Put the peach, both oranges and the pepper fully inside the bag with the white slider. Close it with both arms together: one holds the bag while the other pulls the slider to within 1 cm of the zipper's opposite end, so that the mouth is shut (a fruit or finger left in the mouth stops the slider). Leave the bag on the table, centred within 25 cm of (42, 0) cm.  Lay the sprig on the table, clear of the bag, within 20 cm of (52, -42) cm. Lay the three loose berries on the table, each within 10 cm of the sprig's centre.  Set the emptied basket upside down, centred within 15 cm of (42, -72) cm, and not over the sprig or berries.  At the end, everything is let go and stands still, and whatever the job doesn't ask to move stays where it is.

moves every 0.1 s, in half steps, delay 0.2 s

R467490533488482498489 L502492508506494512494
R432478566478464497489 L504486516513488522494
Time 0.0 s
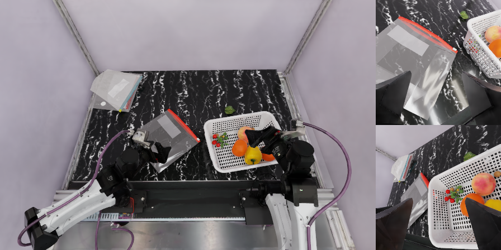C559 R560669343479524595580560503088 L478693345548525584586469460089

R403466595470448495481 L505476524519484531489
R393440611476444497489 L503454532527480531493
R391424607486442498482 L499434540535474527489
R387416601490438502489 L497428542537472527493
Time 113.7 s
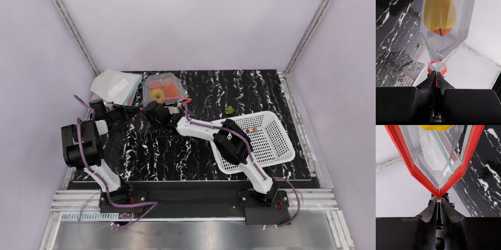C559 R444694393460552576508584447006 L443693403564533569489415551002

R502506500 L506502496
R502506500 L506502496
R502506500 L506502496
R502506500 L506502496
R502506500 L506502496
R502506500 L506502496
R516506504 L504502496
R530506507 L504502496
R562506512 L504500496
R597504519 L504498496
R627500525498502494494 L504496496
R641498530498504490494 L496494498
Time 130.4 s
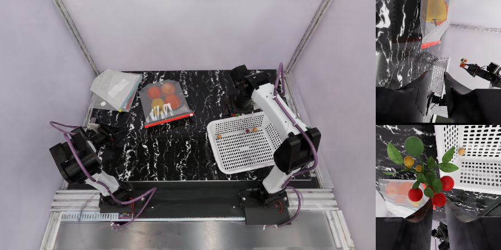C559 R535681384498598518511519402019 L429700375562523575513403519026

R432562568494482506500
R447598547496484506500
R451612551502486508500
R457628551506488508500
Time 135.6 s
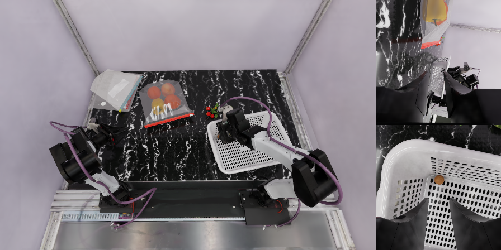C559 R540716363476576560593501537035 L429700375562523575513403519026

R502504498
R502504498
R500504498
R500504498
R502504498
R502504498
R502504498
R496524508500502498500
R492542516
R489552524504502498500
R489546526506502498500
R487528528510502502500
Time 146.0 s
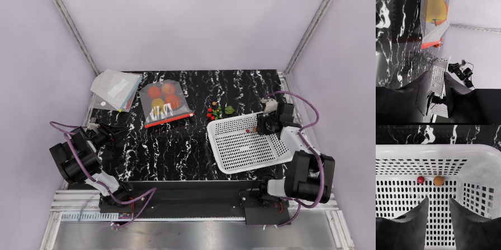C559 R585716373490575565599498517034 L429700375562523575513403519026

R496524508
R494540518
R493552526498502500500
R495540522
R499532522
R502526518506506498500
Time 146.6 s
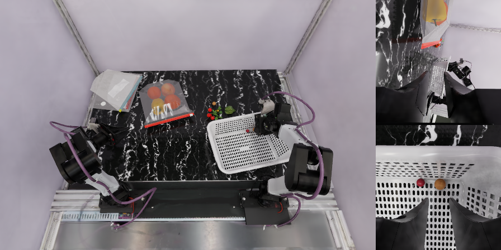C559 R584721374489577563598500518034 L429700375562523575513403519026

R502530516504506498500
R502534510502506498500
R502532508500506498500
R502528506502506498500
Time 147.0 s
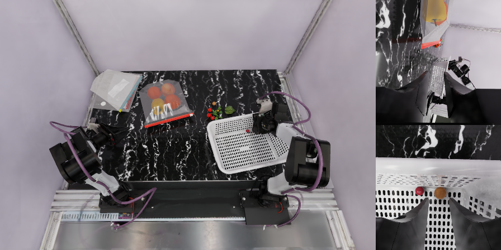C559 R583725378488576564598499519034 L429700375562523575513403519026

R504522502502508500500
R504522502502508500500
R504524502500508498500
R504524500500506498500
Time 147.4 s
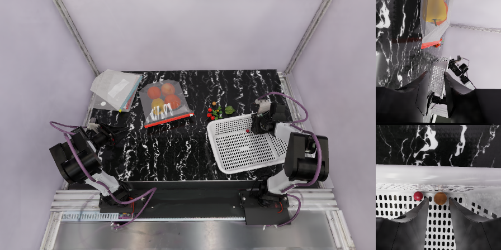C559 R583727379488576564598499519034 L429700375562523575513403519026

R504522498500506498500
R504514496500506498500
R504512496500506498494
R504512492500506498494
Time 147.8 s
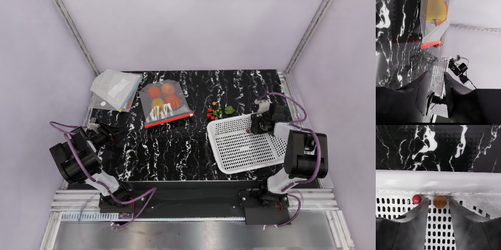C559 R583728380488576564598499519034 L429700375562523575513403519026

R504512492498506498489
R504510492498506500489
R504506496500504500489
R502504500500504500489
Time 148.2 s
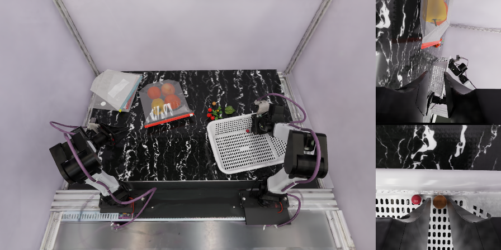C559 R583729380489576564598499518025 L429700375562523575513403519026

R502504498500502500494
R502504496498502500494
R502504496498500500494
R500502496498500500504
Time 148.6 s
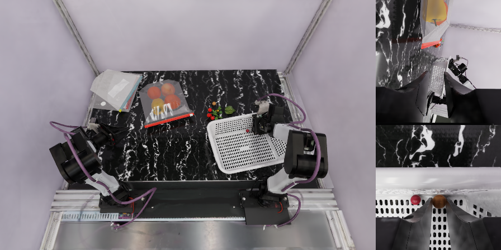C559 R583730380490575565599499516021 L429700375562523575513403519026

R500502496
R500502496
R500502496
R500502496
R500502496
R500502496
R500502496
R500502496
R500502496
R500502496
R500502496
R494450488
R489400478
R483350472
R480308489508500500500
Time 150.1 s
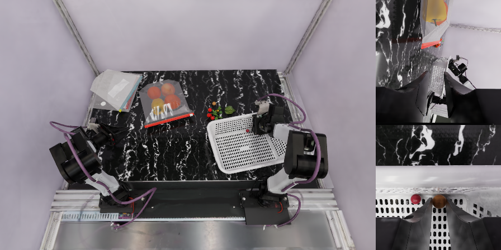C559 R583729376490578562599500516021 L429700375562523575513403519026

R468318511506498500500
R456354515
R433410546486500502500
R418444574482500502500
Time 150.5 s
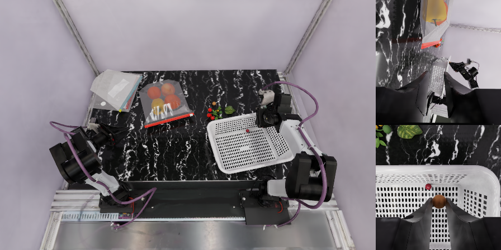C559 R579701378490574566598497518021 L429700375562523575513403519026

R409470599484502502500
R407482609488504502500
R405490605492506502500
R399496607496506502500
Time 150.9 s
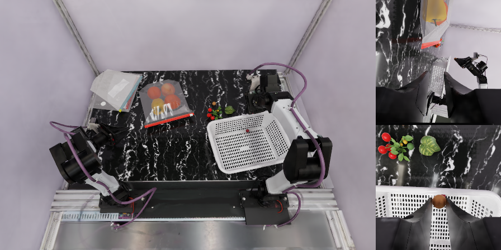C559 R565698390488582556598500522021 L429700375562523575513403519026

R391518599498504500500
R384536591498504500500
R380554581500504500500
R378560579502506500500
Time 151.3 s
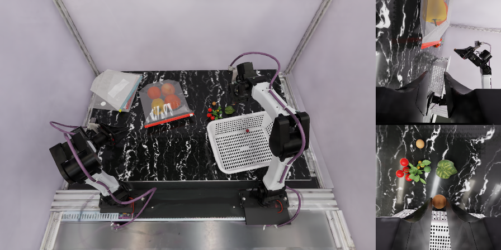C559 R551702403488585551597500523021 L429700375562523575513403519026

R380562575504506500500
R382560579506506500500
R414562564508506502500
R445566548510506504500
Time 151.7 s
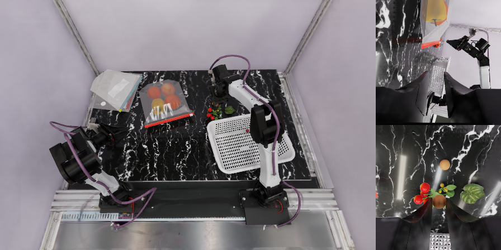C559 R530719413490588546597498524021 L429700375562523575513403519026

R479548531510506504500
R489526534514506506500
R491510534514506506500
R491502532514504506500
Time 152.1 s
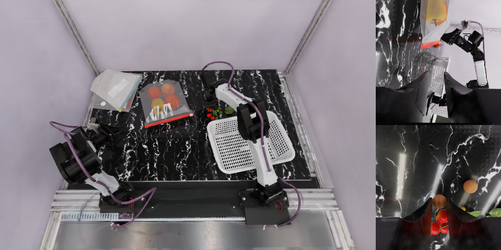C559 R523730414492589544597497524021 L429700375562523575513403519026

R493498528512504506514
R495498524510504504514
R497498522508504504512
R497496522508504504500
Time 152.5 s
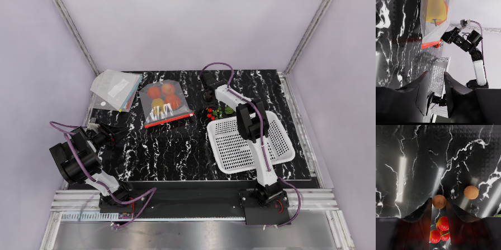C559 R523731416491588546597497524028 L429700375562523575513403519026

R495494520508502504500
R495492522508502504500
R497492520508502504500
R496462516506502504500
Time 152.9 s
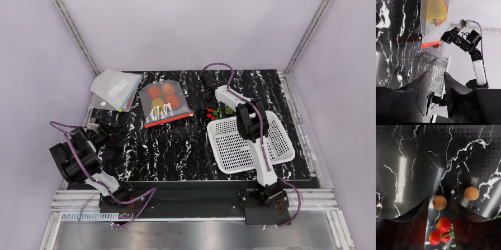C559 R523732416491588547597498523035 L429700375562523575513403519026

R498432512
R502382506
R506340500
R532320485
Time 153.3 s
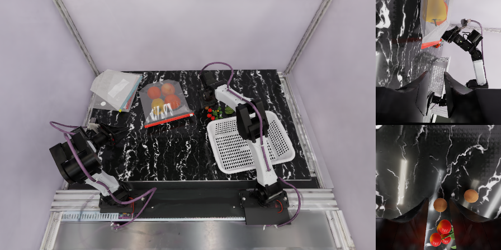C559 R522729418490587548597498523035 L429700375562523575513403519026

R557312468502502500500
R585322450500502500500
R598328441502500502500
R602348431506498504500
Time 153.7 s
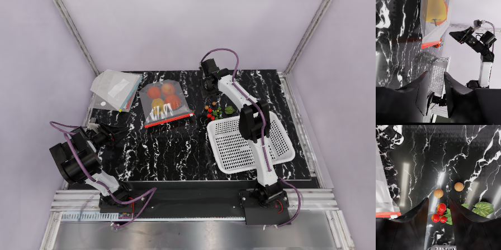C559 R526708419491586550598499520035 L429700375562523575513403519026

R604376419508494504500
R609422393506492504500
R613452385508492504500
R607480389514492506500
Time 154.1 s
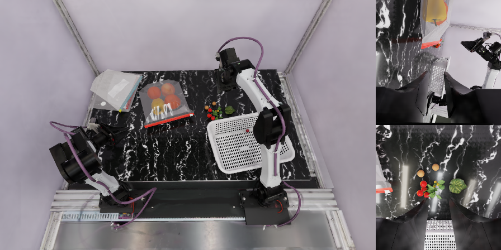C559 R544691409493585553599498516035 L429700375562523575513403519026

R599492399520492505500
R582514412524490507496
R568532422524490505500
R552558431524488505500
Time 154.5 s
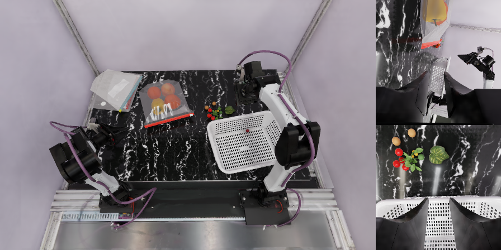C559 R563694389494584553599499513034 L429700375562523575513403519026

R540576439524488503500
R534590443524488503500
R531596447524490503500
R517554478524490503500
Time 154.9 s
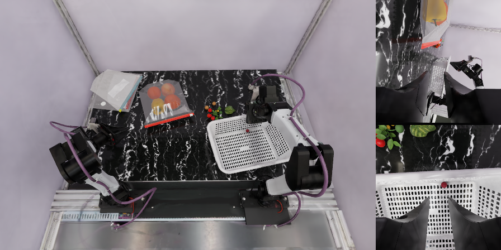C559 R573710374494583556599499512031 L429700375562523575513403519026

R502510506524488503500
R491472532524488501500
R489466530522488501500
R490474516514490502500
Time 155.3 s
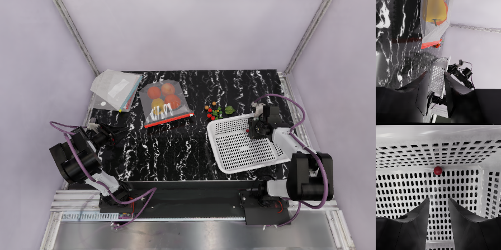C559 R576720369494580559599499512031 L429700375562523575513403519026

R490478510510490502500
R490482506508492502500
R494490502504494502500
R496496500
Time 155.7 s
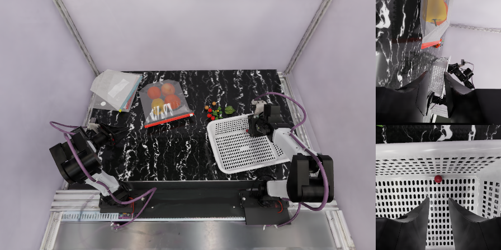C559 R575717371492577564599498515031 L429700375562523575513403519026

hold
hold
hold
hold
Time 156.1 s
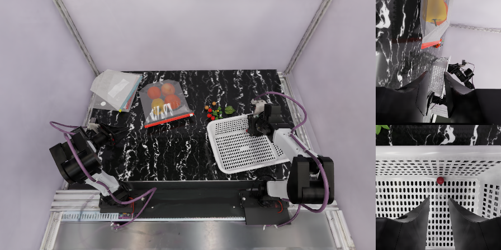C559 R575717371490576564599499517031 L429700375562523575513403519026

R500522512
R501540520
R499554528500502500500
R499558524
R496550518
R496536518
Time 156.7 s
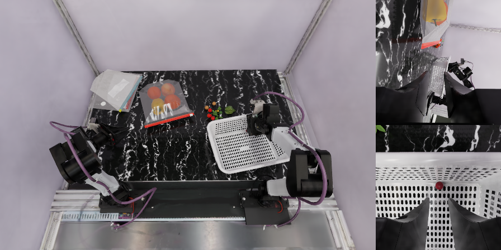C559 R575722374490576564599499517031 L429700375562523575513403519026

R496530516
R498530512
R498532508
R498532504
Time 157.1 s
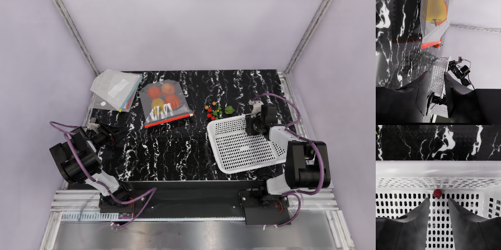C559 R575725377490575565599499517031 L429700375562523575513403519026

R496532502
R496528500
R496524498
R496520494
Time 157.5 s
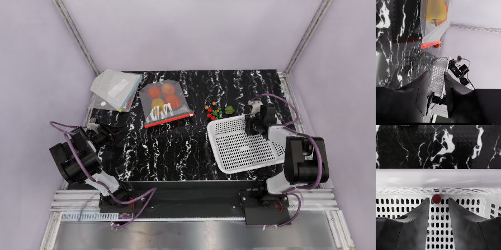C559 R575727379490575566599499517031 L429700375562523575513403519026

R498518494496504500494
R498518492496504500494
R498520490494504500489
R498518490494504500489
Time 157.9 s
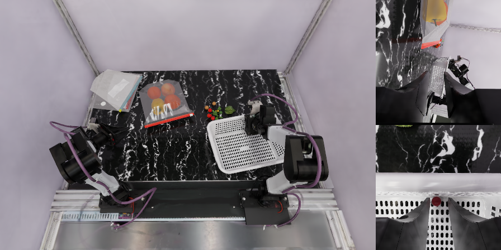C559 R575728380490574566599498517028 L429700375562523575513403519026

R500512494496504500489
R502504498498502500490
R502502498500502500491
R502502498500500500494
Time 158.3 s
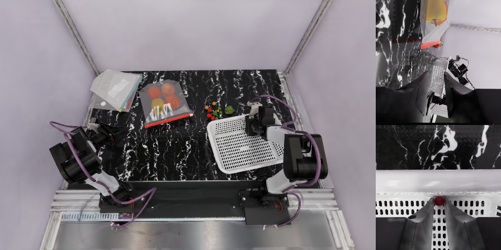C559 R574730379490575565599499516016 L429700375562523575513403519026

R502502498500500500495
R500502498498500500504
hold
hold
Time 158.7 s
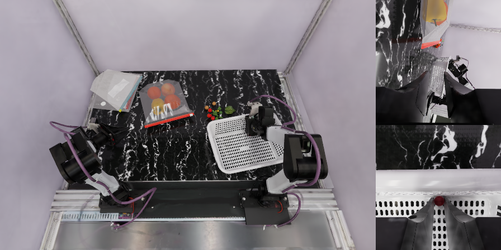C559 R574730379490575565599499516016 L429700375562523575513403519026

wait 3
R498450488
R495398478
R487352476504502500500
R480316495516506500500
R460330515524516499500
R449362523524526499500
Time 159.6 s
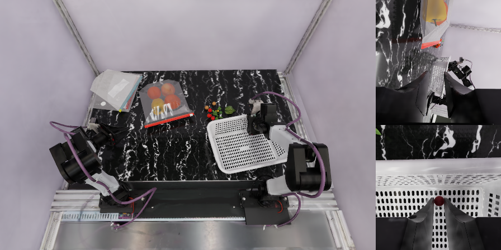C559 R573718376491575565599499515016 L429700375562523575513403519026

R421402532522546501500
R405418543522562503500
R389436551522578505500
R388456557520590507500
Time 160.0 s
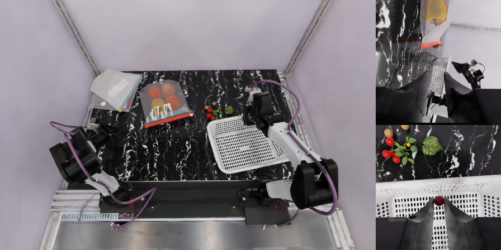C559 R561700380496568574600497508016 L429700375562523575513403519026

R403490553514594504500
R417514546510592500500
R435546538504584492500
R443570530498576486500
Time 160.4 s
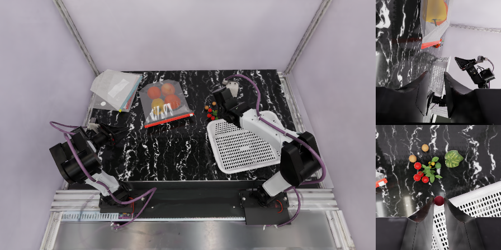C559 R534699389521565573596498474016 L429700375562523575513403519026

R451590521492568482500
R454600513489562480500
R476596501492546482500
R498586492496534484500
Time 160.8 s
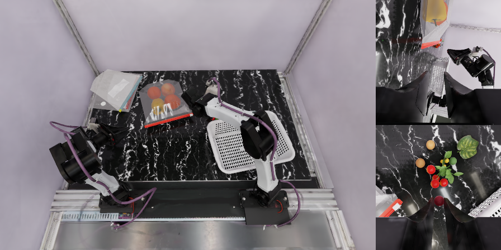C559 R521714396543568560585492448016 L429700375562523575513403519026

R522552485500520488500
R518520496506512492500
R512496506510506496500
R514494506508504494500
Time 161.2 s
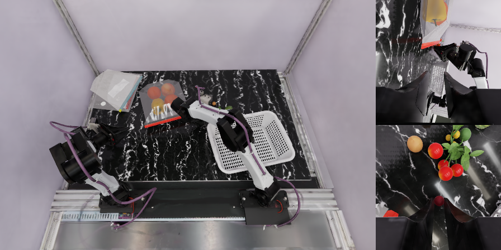C559 R517731395554569548576484437016 L429700375562523575513403519026

R514494504506502492515
R514494502504502492515
R514494502504502492512
R514494502504502492500
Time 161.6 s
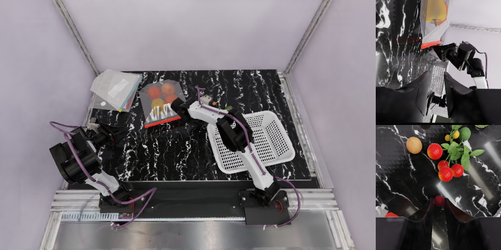C559 R517731395555568548575485435023 L429700375562523575513403519026

R514494502504502492500
R514494502504500492500
R514494500502500492500
R512466500502500492500
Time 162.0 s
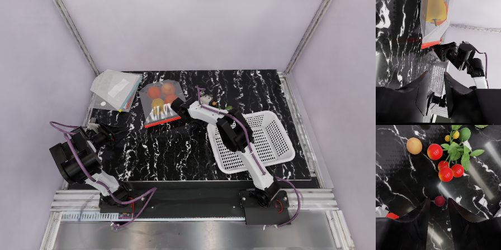C559 R517731396555568549575486435030 L429700375562523575513403519026

R508434500
R504388498
R498346498500500502500
R536344491488494504500
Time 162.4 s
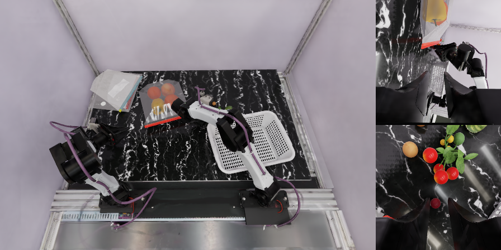C559 R519730395558565548574483435030 L429700375562523575513403519026

R578360482474490507500
R631394466454482505505
R659420468442480510505
R663444464434474512507
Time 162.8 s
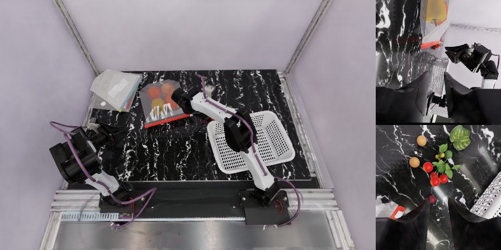C559 R526710395557568546575480437031 L429700375562523575513403519026

R649456460430468514500
R637462452432460518505
R631462444435456522500
R630464434441452528500
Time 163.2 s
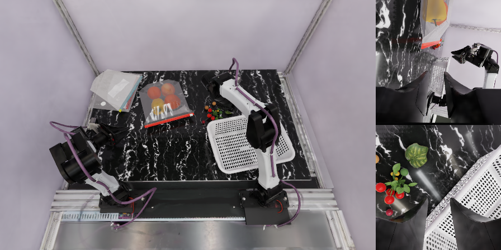C559 R554704393554580527578464449038 L429700375562523575513403519026

R628462430449450533500
R620468421457446539500
R614474419465444545500
R606482413473440553500
